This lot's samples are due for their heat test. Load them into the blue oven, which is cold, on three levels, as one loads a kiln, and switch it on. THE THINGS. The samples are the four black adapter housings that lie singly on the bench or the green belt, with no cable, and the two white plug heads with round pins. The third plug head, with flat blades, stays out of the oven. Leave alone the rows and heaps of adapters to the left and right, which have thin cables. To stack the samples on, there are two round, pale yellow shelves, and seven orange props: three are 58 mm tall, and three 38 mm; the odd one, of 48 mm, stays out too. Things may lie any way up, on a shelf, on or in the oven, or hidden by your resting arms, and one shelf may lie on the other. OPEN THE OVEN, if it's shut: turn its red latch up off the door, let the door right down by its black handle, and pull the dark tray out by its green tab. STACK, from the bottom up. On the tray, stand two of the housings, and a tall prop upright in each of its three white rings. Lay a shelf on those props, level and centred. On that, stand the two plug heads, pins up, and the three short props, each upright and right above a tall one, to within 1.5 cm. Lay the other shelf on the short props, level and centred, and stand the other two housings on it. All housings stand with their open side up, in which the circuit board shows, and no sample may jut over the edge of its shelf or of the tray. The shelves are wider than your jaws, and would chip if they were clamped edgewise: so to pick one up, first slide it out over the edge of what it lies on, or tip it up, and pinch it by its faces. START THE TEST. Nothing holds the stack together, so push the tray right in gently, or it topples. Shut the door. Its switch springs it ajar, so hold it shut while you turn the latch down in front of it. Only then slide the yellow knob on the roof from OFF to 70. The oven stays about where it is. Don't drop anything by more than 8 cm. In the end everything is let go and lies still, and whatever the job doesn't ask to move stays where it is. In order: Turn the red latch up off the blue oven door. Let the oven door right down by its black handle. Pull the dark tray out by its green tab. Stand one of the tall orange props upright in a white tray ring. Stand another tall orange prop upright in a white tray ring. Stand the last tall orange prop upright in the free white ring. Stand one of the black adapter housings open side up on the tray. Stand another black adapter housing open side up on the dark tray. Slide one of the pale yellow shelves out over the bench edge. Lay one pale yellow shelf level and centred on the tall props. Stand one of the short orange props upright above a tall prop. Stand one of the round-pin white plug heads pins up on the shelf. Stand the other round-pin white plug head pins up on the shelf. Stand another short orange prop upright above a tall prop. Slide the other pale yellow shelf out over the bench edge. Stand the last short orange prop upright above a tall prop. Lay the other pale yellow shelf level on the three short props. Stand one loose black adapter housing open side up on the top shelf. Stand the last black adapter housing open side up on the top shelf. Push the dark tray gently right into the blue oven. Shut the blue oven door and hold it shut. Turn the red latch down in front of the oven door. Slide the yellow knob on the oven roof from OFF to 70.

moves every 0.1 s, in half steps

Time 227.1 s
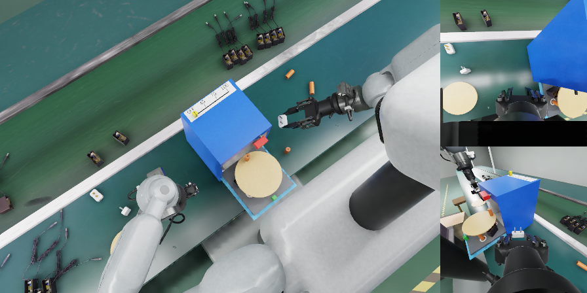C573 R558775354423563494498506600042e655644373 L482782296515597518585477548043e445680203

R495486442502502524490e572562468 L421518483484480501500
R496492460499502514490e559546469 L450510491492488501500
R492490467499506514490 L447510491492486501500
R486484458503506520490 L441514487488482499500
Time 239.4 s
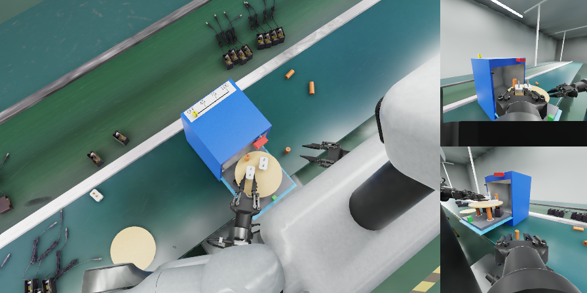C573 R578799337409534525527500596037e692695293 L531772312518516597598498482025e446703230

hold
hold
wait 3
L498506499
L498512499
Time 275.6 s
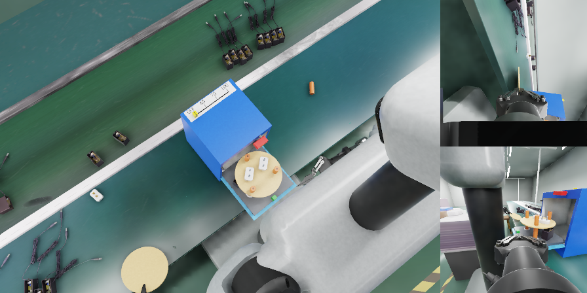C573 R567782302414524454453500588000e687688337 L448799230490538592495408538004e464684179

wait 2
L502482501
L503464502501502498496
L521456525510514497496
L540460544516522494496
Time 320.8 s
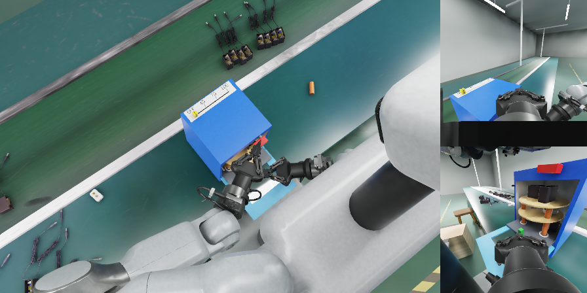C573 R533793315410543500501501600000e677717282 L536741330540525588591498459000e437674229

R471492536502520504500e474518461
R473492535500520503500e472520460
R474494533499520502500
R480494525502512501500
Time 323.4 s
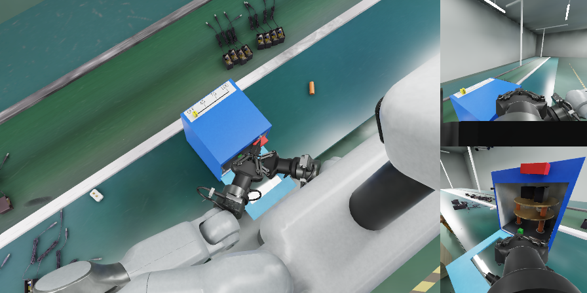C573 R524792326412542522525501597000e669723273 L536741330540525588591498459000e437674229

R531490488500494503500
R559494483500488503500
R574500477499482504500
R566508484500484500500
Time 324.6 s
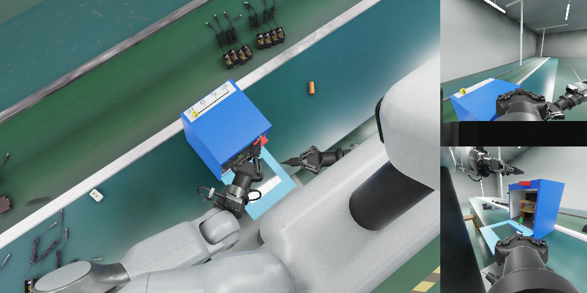C573 R558790323404529497497500600000e688703291 L536740330540525588591498459000e437674229

R557538487497494498500
R542548486e495508486
R534554477e487520473
R522542484
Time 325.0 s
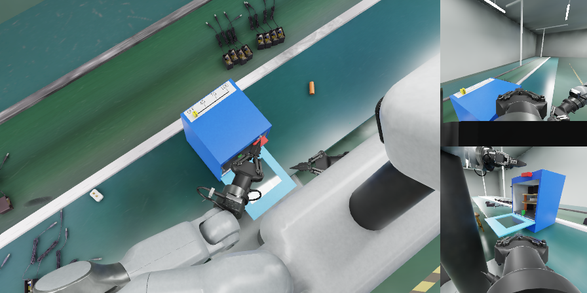C573 R566799321405530495495500600000e687705290 L536740330540525588591498459000e437674229

R501534481
R488532476
R486534478
R484522484
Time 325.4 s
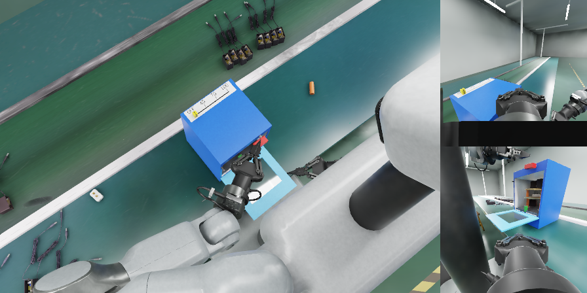C573 R564804318405530495495500600000e684709288 L536740330540525588591498459000e437674229

R482514487e483518473
R483510486e485516472
R485508489
R494508491
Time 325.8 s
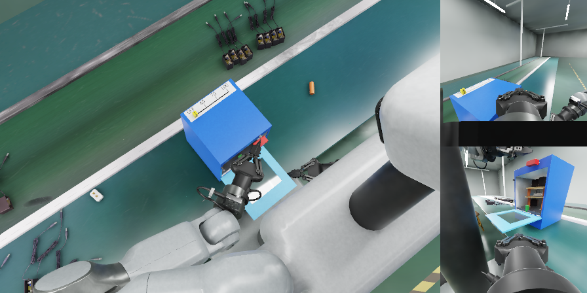C573 R561805316405530495495500600000e682712284 L536740330540525588591498459000e437674229

R494504491
R493502490
R487500491
R489498492
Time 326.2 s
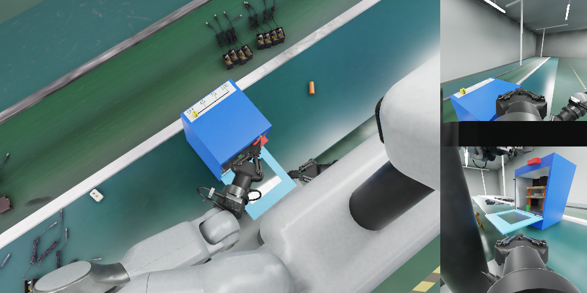C573 R559805316405530495495500600000e681712284 L536740330540525588591498459000e437674229

R496500492
R500502493e497502488
R500504493
R502504494
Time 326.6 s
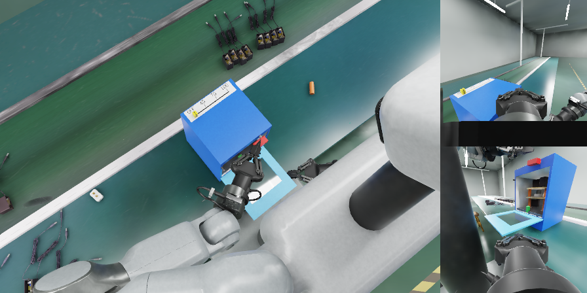C573 R558805316405530495495500600000e681713283 L536740330540525588591498459000e437674229

R503504492
R504504495
R504502495
R502502497
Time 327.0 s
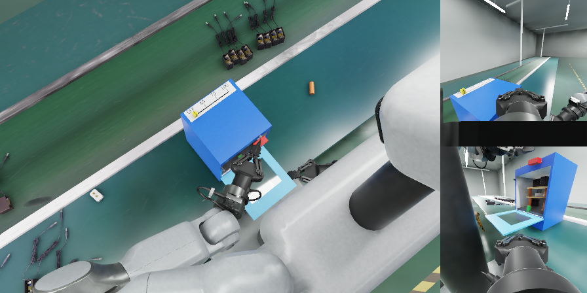C573 R558805315405530495495501600000e681713282 L536740330540525588591498459000e437674229

hold
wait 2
R501490498
R500478497
R500462497
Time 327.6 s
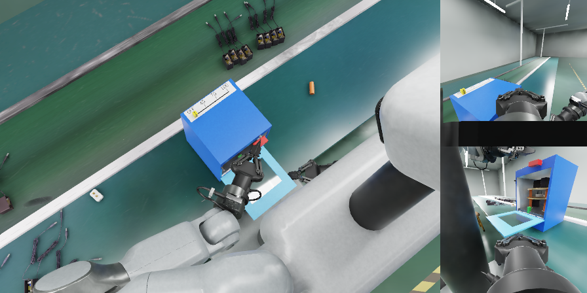C573 R559803314405531495495501600000e682711282 L536740330540525588591498459000e437674229

R500452500
R497444500
R495442504501500506500
R494446505501500506500
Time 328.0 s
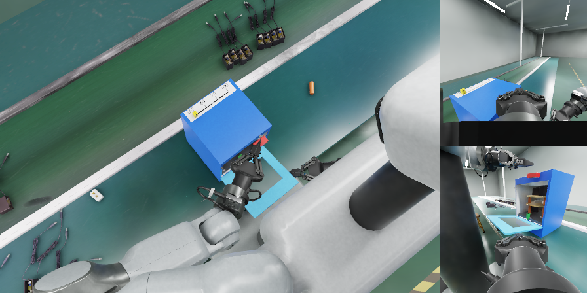C573 R559794315405530495495501600000e685705281 L536740330540525588591498459000e437674229

R491448506501500506500
R489448509501502506500e505484489
R486450512500502507500e504488488
R483448517500504507500
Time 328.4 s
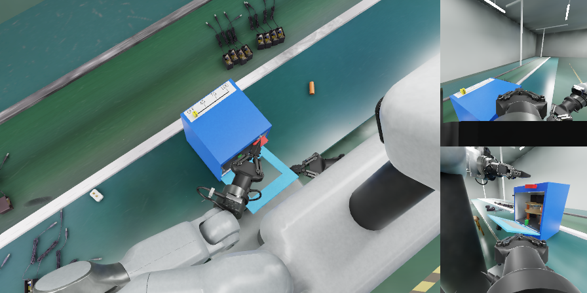C573 R557786317404528496496501600000e687702281 L536740330540525588591498459000e437674229

R482450519501504506500
R478450521503502507500
R476452522501502508500
R477456525501502508500
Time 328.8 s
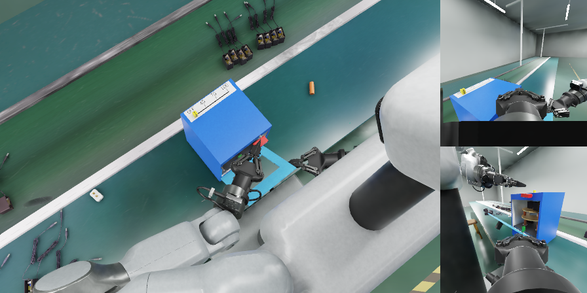C573 R554779320403525498498502600000e687701281 L536740330540525588591498459000e437674229

R476458527503502507500
R473458530503502507500
R471460533503504507500
R471462536503504507500
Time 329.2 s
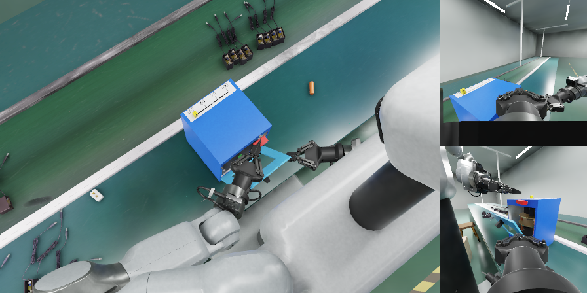C573 R550774325403523500500502600000e687702282 L536740330540525588591498459000e437674229

R471466536503504507500
R470468538503502507500
R471472536503502507500
R480480525
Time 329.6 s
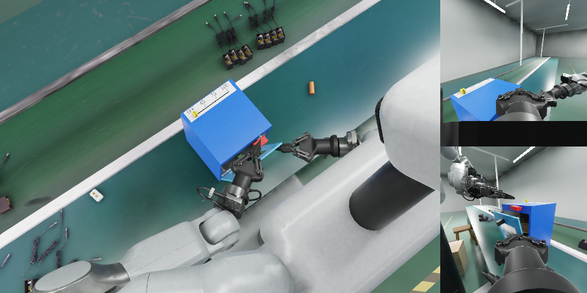C573 R546770331402520501501501600000e686705284 L536740330540525588591498459000e437674229

R482484522
R483486520499502504500
R483486520e490518500
R488490516
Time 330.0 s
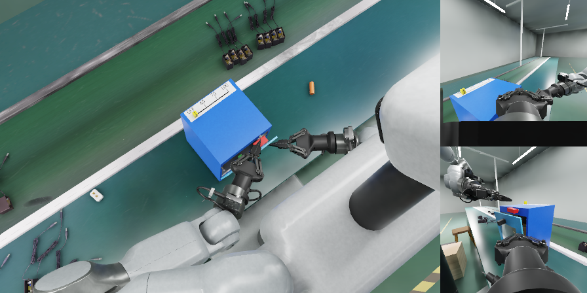C573 R543768333402519501501502600000e684708285 L536740330540525588591498459000e437674229

R490490517
R489490519502504504500
R490492517
R489494515
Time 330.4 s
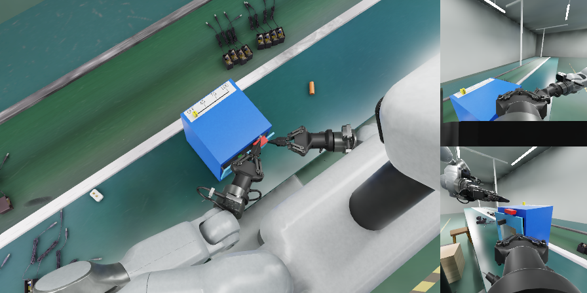C573 R542768335402518502503501600000e683710285 L536740330540525588591498459000e437674229

R491494513
R493494513
R495494511
R496494509
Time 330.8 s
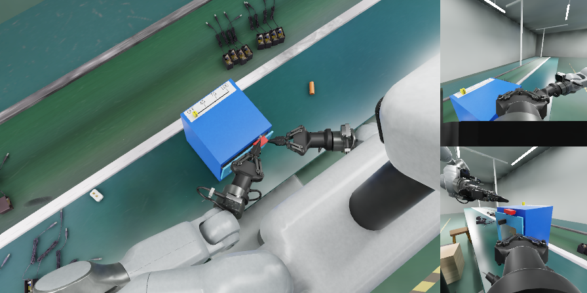C573 R541768336402518502503501600000e683710286 L536740330540525588591498459000e437674229

R497494508
R497494508
R497494508
R497494508
R498494506
R498496506
R499496504
R500496503
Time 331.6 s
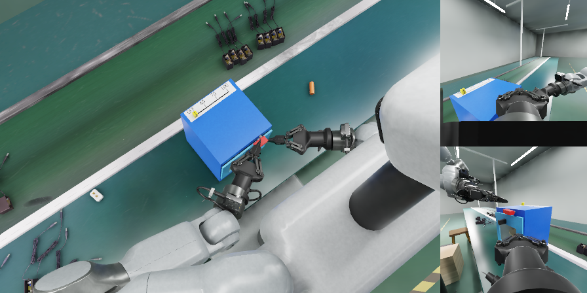C573 R541767337402517503503501600000e683711286 L536740330540525588591498459000e437674229

hold
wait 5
L500516500
L498532499
L500532497
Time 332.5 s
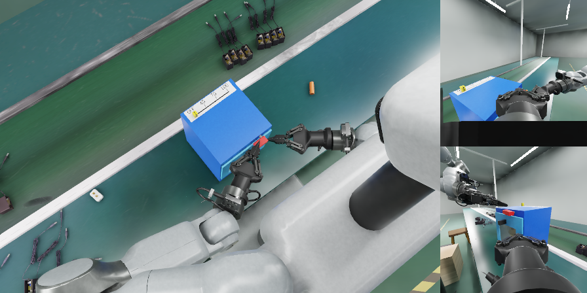C573 R541767337402517503503501600000e683711286 L536744330540525588591498460000e437676230

L500522497
L500518497
L498520496
L498522496
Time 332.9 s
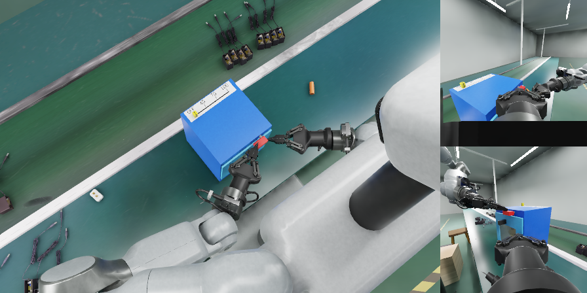C573 R541767337402517503503501600000e683711286 L535747330540525588591498460000e437677232

L501524496
L504524498
L506526499
L508522503e503520510
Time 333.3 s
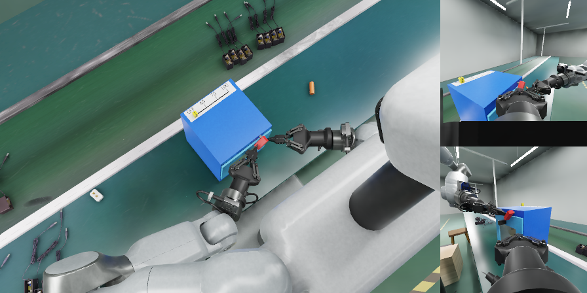C573 R541767337402517503503501600000e683711286 L535752330539525588592498460000e437680234

L509518504e504520508
L508512503
L508510503
L508510506
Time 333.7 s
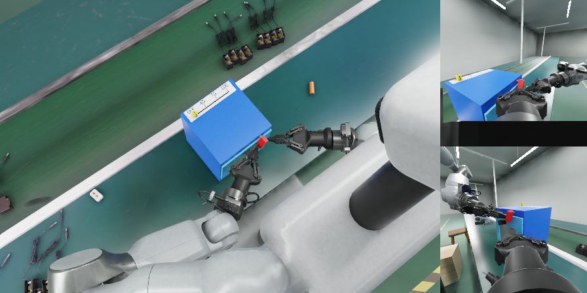C573 R541767337402517503503501600000e683711286 L536754330539525588592498460000e438683235

L510510507
L511508505
L511506505
L508504503
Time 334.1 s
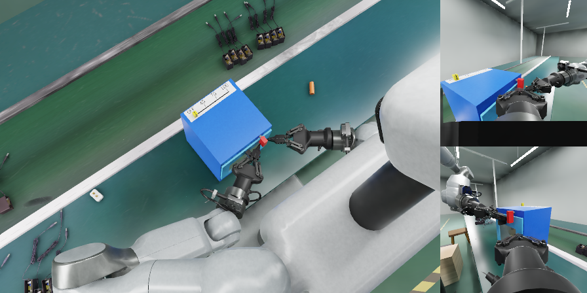C573 R541767337402517503503501600000e683711286 L538755331540525588591498460000e438685238

L504502501
hold
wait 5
R502500497 L495496486
R506500492 L487490473
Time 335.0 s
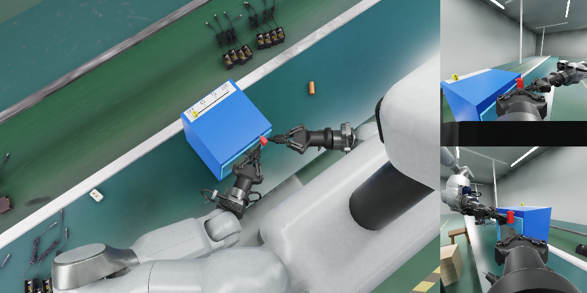C573 R541766337401517503503501600000e683710285 L538755330540525588591498459000e438684236

R521500485 L482472457
R535502479 L482454453499500502500
R527504483 L491466469
R533502482 L488456489497500500500
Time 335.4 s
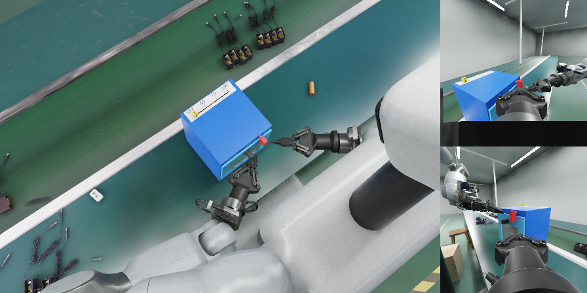C573 R546766334401516504504500600000e685705283 L534749323540527588591499459000e439676223

R546496481 L481440496493500503500
R547502479 L480434500e521460409
R544502483 L471448516497498500500e522474425
R543498484 L451462534493498503500
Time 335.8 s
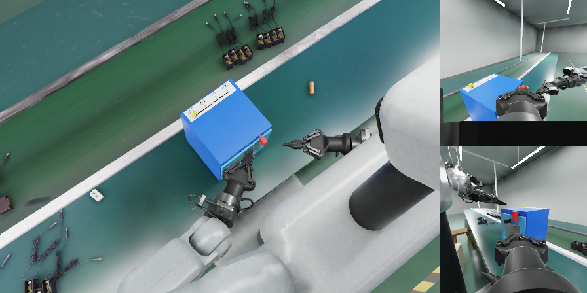C573 R554764332401516504504500600000e688698281 L529740324540532586591497459000e442669209

R545500486 L441460544496500505500
R535502489e504478478 L436470540498500503500
R527504490e498488476 L430486539496498505500
R522502496 L426494538495498506500
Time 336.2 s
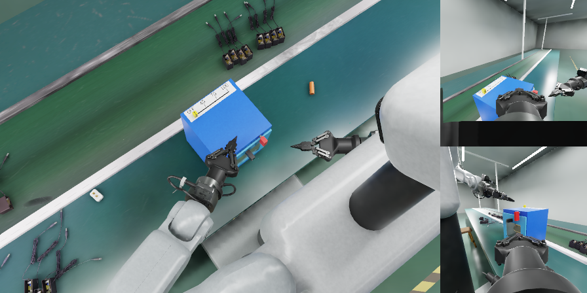C573 R560763330401516503503500600000e689694278 L518736331540537584591497458000e444666203

R515504496 L452494525
R508506496 L447498519498498503500
R502506497e490508480 L438506517494498501500
R502504497e488512476 L420504526495496504500
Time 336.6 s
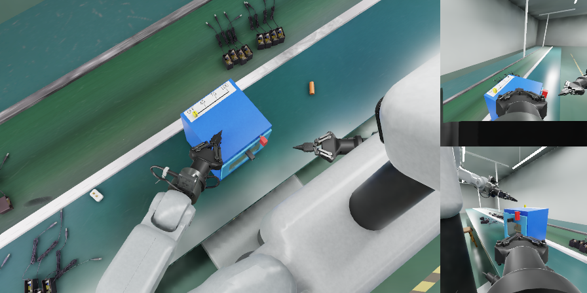C573 R562763330401517503503501600000e689693276 L507736335539540583591497458000e445665201

R502504501 L448502517
L447506516498498503500
L438512517
L425514522498498503500
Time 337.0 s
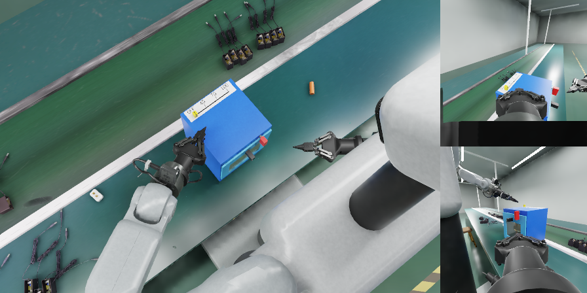C573 R562764330402517503504501600000e688694275 L496738338538543582591498459000e445664202

Re486512478 L453508513e500508500
Re486514475 L467510518e495508511
R501498506 L472516522
L471516523
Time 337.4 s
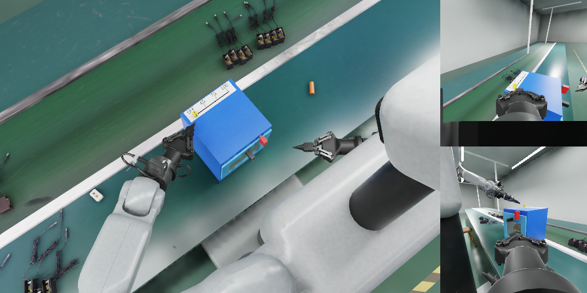C573 R562764330402517503504501600000e687695272 L489741342538543582591498459000e443665205

L476512517
L481510513
Re487512481 L489506509
Re486512478 L494506508
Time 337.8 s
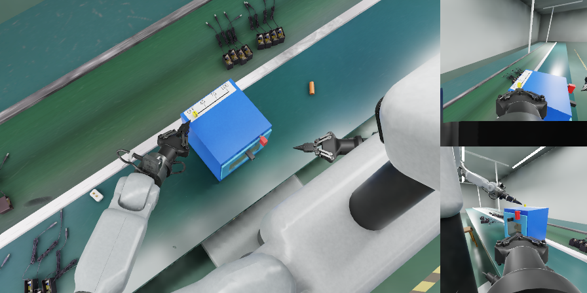C573 R562764330402517503503501600000e686696271 L486743345537543582591498459000e442665208

L496506509
L495506511
L495506514
L495506514
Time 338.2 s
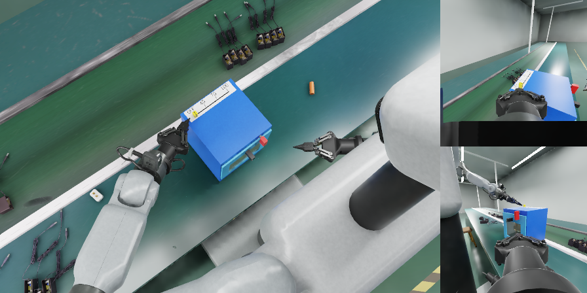C573 R562764330402517503503501600000e685696269 L486744347538543582591498459000e441665211

Re488510482 L496504509
Re487510483 L496502505
hold
hold
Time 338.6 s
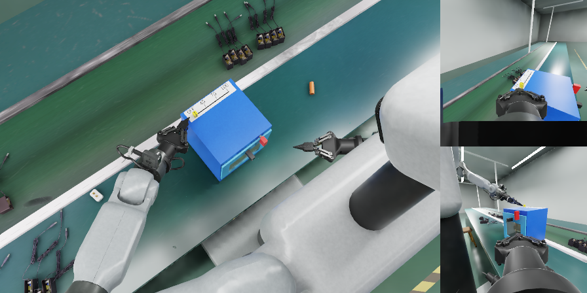C573 R562764330402517503504501600000e684697268 L485745348537543582591498459000e440665213

hold
L505498506
L512500511
L515500511
L514500508
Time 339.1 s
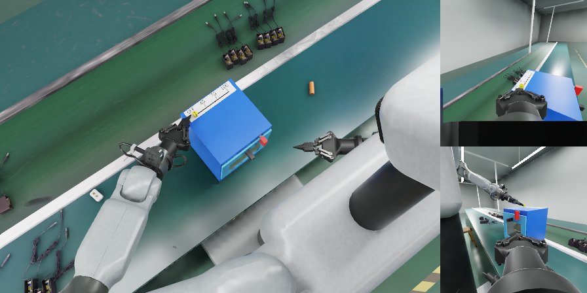C573 R562764330402517503503501600000e684697267 L487745350537543582592498460000e439665215

L516498509
L519498508
L528498515
L538500520
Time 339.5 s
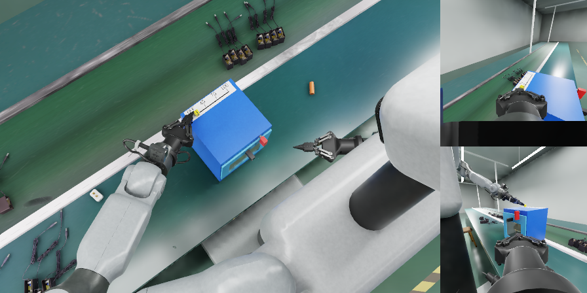C573 R562764330402517503503501600000e684697267 L488745352536543583592499461000e439665218

L545500523
L547500524
L546498521
L543498519e496514529
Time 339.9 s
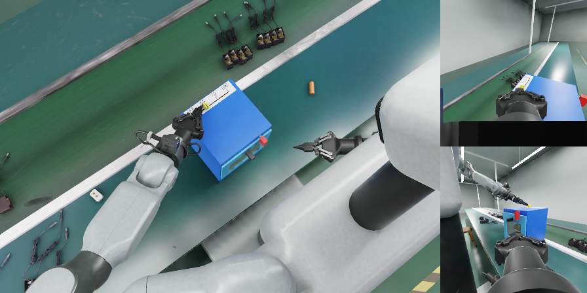C573 R562764330402517503503501600000e684697267 L496745358536543583592499461000e437666227

L535498513e498516520
L532498511
L529498508
L527498507
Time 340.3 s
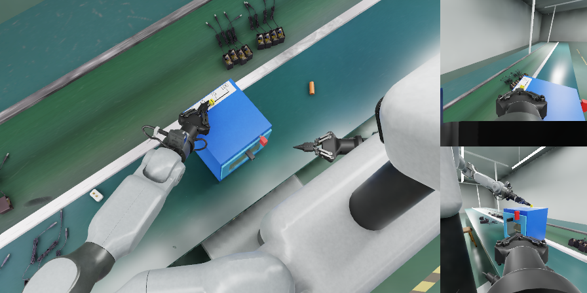C573 R562764330402517503503501600000e684697267 L500745361536543583592499461000e436668231

L524498505
L520498502
L520498502
L524498505
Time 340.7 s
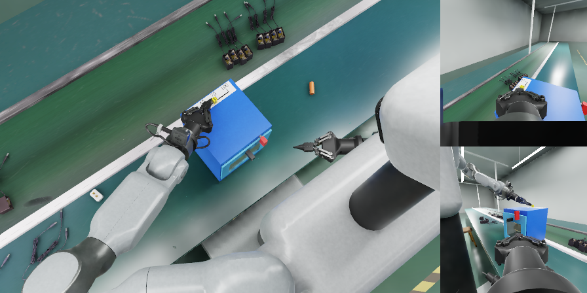C573 R562764330402517503503501600000e684697267 L501745363536543583592499461000e436668233

L522498504
L517498500
L514500498
L512500497
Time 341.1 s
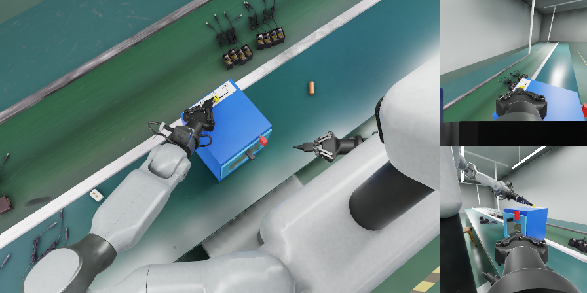C573 R562764330402517503503501600000e684697267 L503745364536543583592499461000e436669235

L512500497
L511500495
L511500495
L511500495
L508500496
L507500497
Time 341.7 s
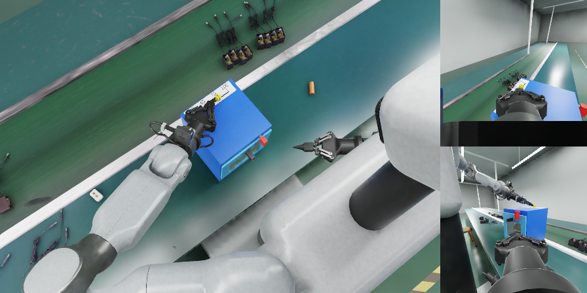C573 R562764330402517503503501600000e684697267 L504745363537543582591498459000e436669235

hold
L494500501
L494500501
L494500501
L494500501
L496500502
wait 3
L491496491
L484490484
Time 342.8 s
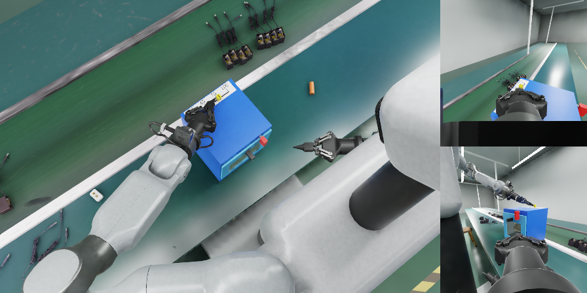C573 R562764330402517503503501600000e684697267 L503744362537543582591498459000e436668232

L477470466
L477452454
L475436450
L479430448
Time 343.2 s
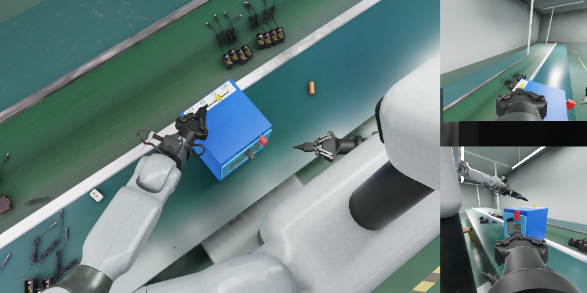C573 R562764330402517503503501600000e684697267 L498734353537544582591498460000e439665218

L484440461
L492450474
L497472488
L500488497
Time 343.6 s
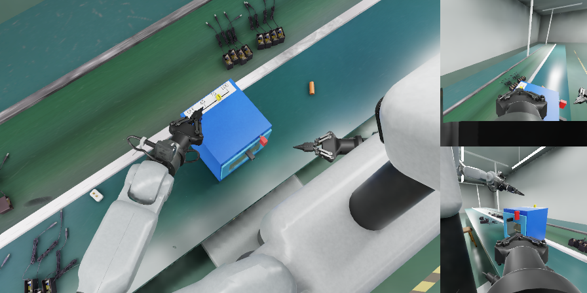C573 R562764330402517503503501600000e684697267 L496727348537543582591498460000e442664208

hold
hold
R500500500500500500540 L501498498500500500540
R500500500500500500540 L500498500500500500540
R500500500500500500540 L500500500500500500540
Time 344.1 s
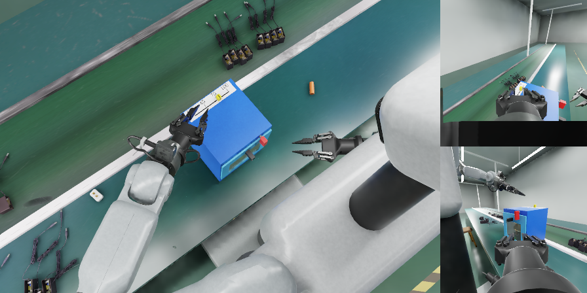C573 R562764330402517503503501600033e684697267 L496727348537543582591498459033e442664208

R500500500500500500540 L500500500500500500540
R500500500500500500540 L500500500500500500540
R500500500500500500529 L500500500500500500528
R500500500500500500513 L500500500500500500513
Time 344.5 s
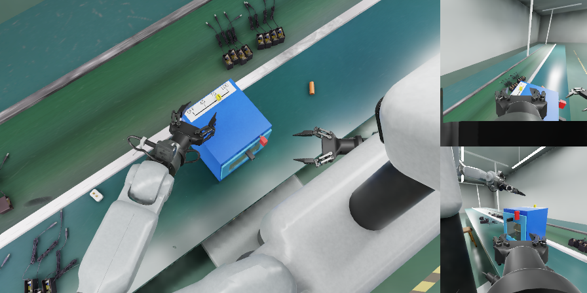C573 R562764330402517503503501600079e684697267 L496727348537543582591498459077e442664208

hold
hold
hold
hold
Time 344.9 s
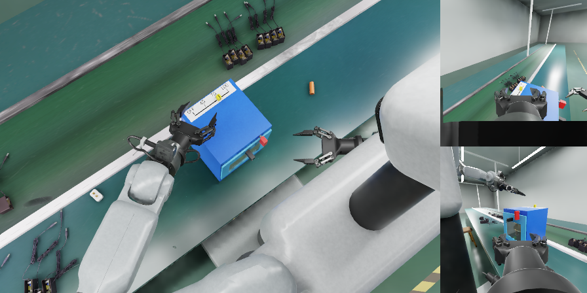C573 R562764330402517503503501600080e684697267 L496727348537543582591498459079e442664208

hold
hold
hold
hold
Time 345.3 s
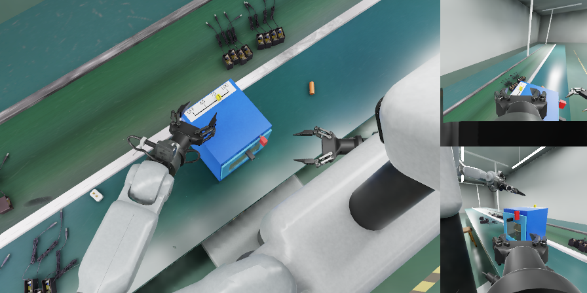C573 R562764330402517503503501600080e684697267 L496727348537543582591498459079e442664208

hold
hold
hold
hold
